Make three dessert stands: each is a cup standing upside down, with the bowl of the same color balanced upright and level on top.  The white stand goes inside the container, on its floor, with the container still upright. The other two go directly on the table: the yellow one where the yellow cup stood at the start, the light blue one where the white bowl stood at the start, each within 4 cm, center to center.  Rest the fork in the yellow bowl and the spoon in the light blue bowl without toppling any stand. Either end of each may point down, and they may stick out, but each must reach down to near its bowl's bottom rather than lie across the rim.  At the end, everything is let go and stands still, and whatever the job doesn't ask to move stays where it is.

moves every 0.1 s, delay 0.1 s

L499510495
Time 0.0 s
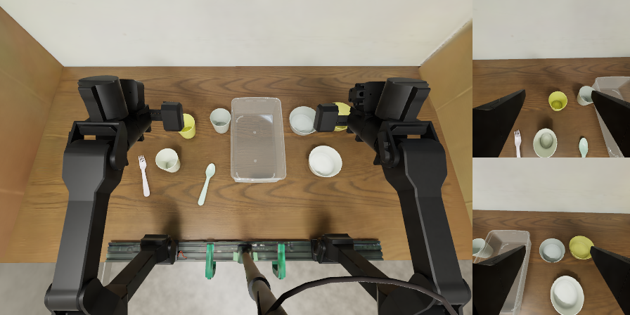C572 R569619324499564577600499502086 L448616323503562579600499496087

L498520490499499500500
L495537481498498500500
L494549474498498500500
L493557471498497500500
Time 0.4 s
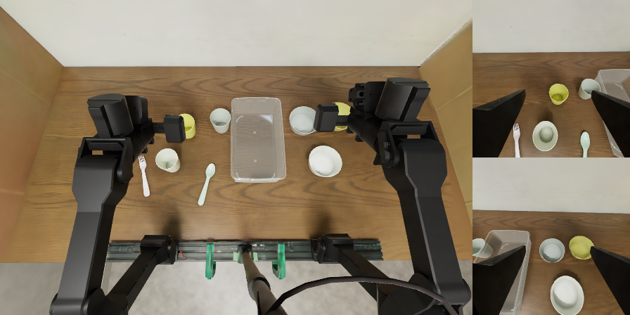C572 R569619324499564577600499502086 L446630315502564577600499498087

L493557471498497500500
L493556471498496500500
L493556470498496500500
L494553472498497500500
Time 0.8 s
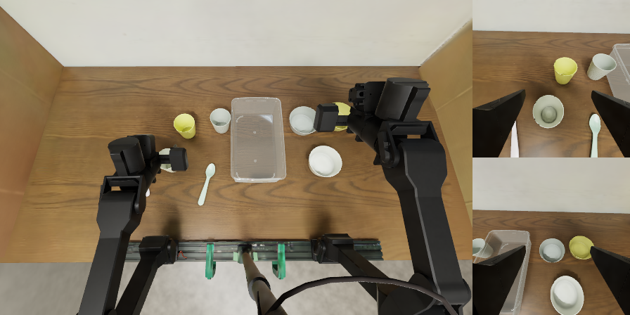C572 R569619324499564577600499502086 L444652303499566575600499503087

L494549474499497500500
L495534482
L497523489499498500500
L499509496
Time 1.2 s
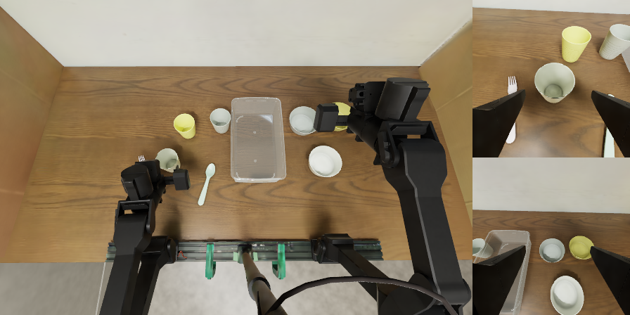C572 R569619324499564577600499502086 L442667295496567574600499507087

L500503499
hold
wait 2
L499503505
L498509509
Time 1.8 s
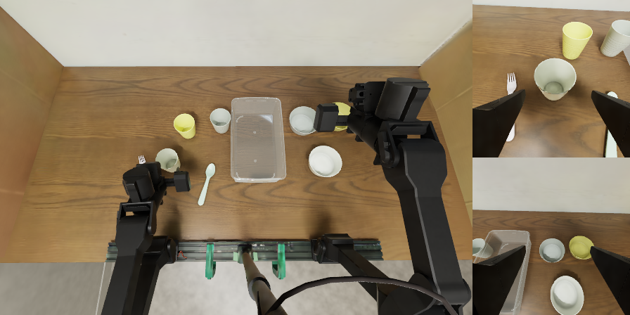C572 R569619324499564577600499502086 L442669295496568574600499507087

L498516517
L497521522
L498521523
L498518521
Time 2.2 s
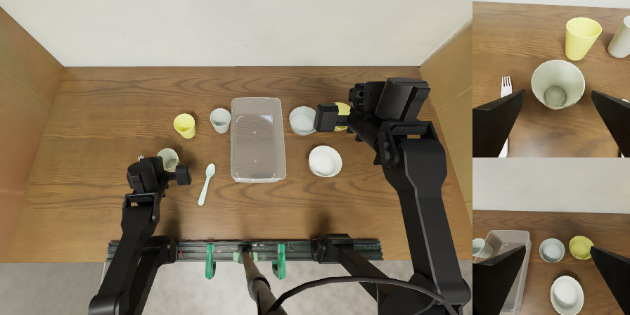C572 R569619324499564577600499502086 L440676303495567574600499508087

L499512515
L500508510
L500504505500500501476
L500501502501500501476
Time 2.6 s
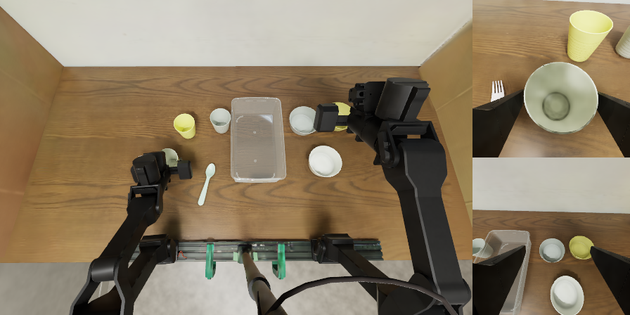C572 R569619324499564577600499502086 L441680307496567574600499507074

L500500500501500500486
L500501500500500500490
L500500500500500500490
L500499500500500500491
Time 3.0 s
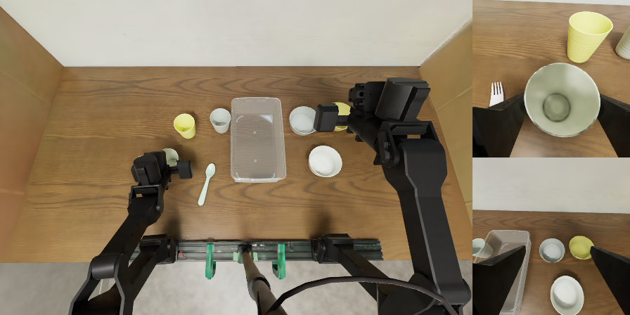C572 R569619324499564577600499502086 L440680307495567574600499507069

hold
hold
R495499499499500502500 L500493500
R491498498499500505500 L500484500
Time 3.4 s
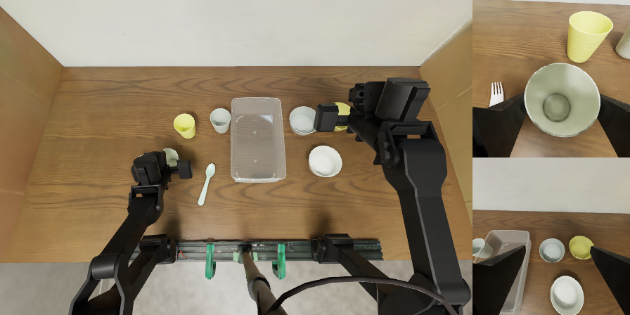C572 R569619324498564577600499503086 L440679307495567574600499507069

R483495496497499509500 L506474502503498494490
R476494495496499512500 L512467502507496488490
R472493494495499513500 L520469503510493479490
R473493494495499513500 L525473504512492473490
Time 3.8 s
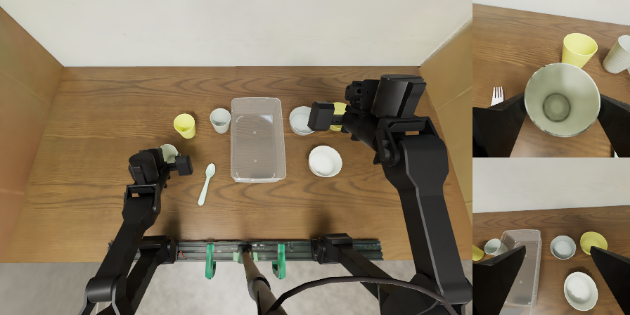C572 R560617322489567573599514503086 L444668308500562579598484512069

R473492494494499513500 L528475504512493468490
R473492495494499513500 L529475503511494467490
R473493495493499512500 L529476503509496467490
R473493494493499512500 L529476503509497466490
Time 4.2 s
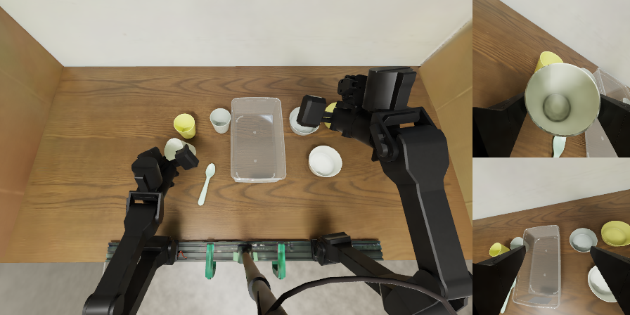C572 R550615320476570567595531501086 L456659309515546588579441517069

R473493493492500512500 L527476503507498466490
R473492494491500512500 L528476503505500465490
R473493494491500511500 L527476503503502465490
R474493494491500511500 L528476503503503465490
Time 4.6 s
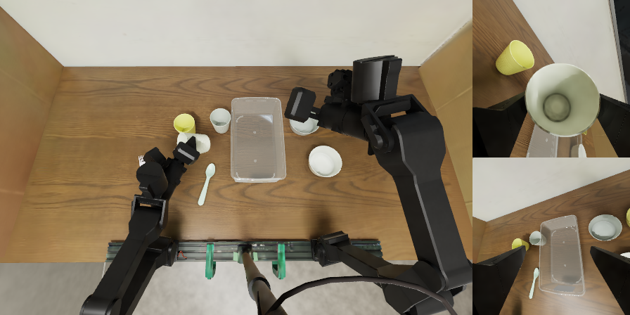C572 R540612318466572560590544497086 L465650311529530591548413513069

R473493494490500510500 L528476503501505465490
R473493494490501510500 L528477503500506465490
R472493493489501509500 L527477503498508465490
R473493493489501509500 L529476502498510466490
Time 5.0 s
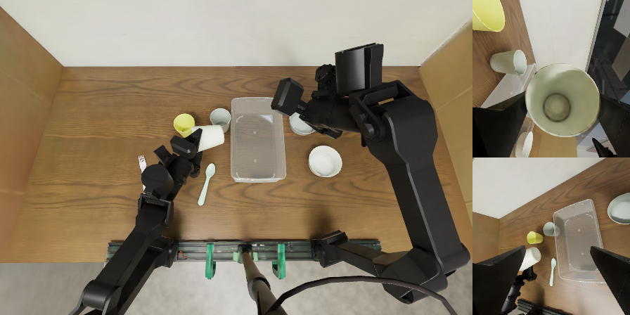C572 R528610315456575549582556488086 L478640313546509589497401511069

R473493493489501509500 L527475502496510467490
R473493494489501509500 L528476502495512467490
R475493494489501508500 L527476503494513468490
R477494494489501506500 L527476502493514468490
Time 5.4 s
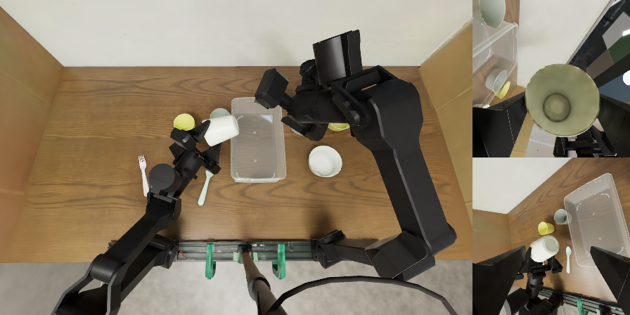C572 R518607313449576540576562479086 L488632314557494582460411520069

R483495496492501504500 L525476502493515471490
R489496497495501503500 L523479502493515474490
R495498499 L517485502495511482490
R498499499 L512491501497508488490
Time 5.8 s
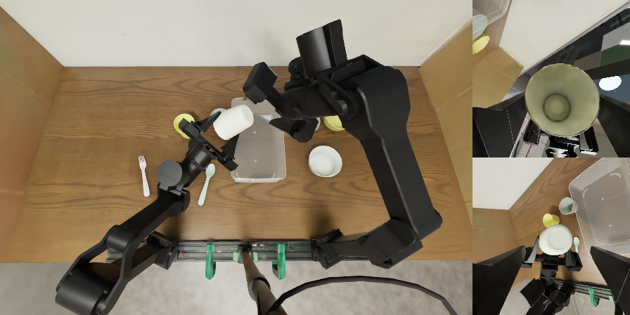C572 R512606312445577533572563471086 L498623315566476571434437540069

L505496501499503495490
L502498500
hold
hold
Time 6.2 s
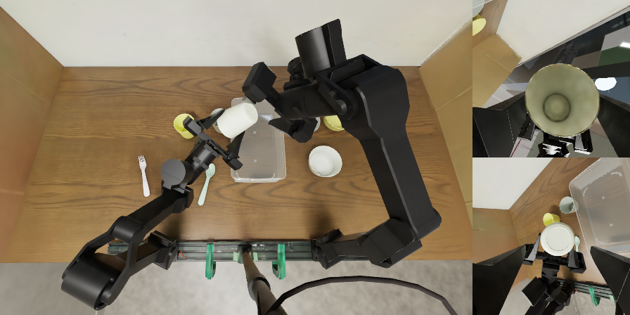C572 R512606312445577533572564471086 L500623315567474570432440542069

hold
R498504501
R495509502500500501500
R490515504500500502500
R488519505
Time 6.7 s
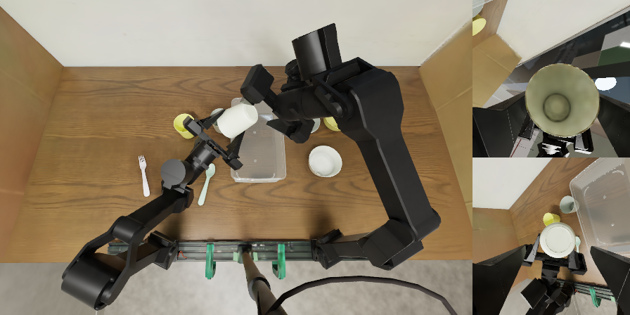C572 R510609312444576533571564471086 L500623315567474570432440542069

R487518506500500501494
R488518506500500501494
R491512505
R494509503
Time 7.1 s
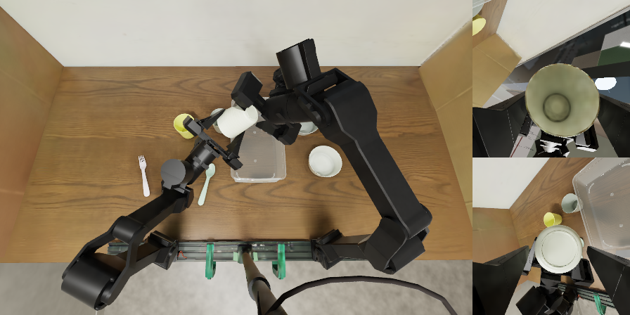C572 R505616314443575533570566472080 L500622315567474570432440542069

R498503501500500500472
R500502501499500499472
R500501500499500499480
R500501500500500500489
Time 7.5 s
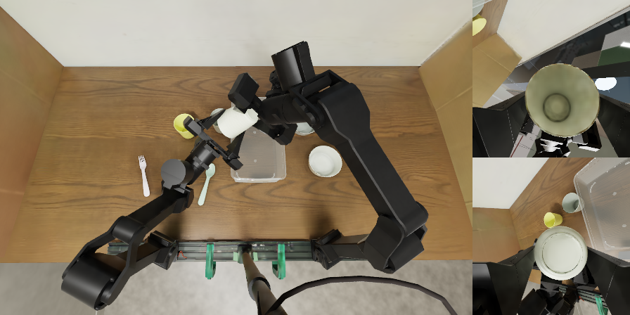C572 R505616315443575532570566471058 L500623315567474570432440543069

R500501500500500500489
R500501500500500500490
hold
hold
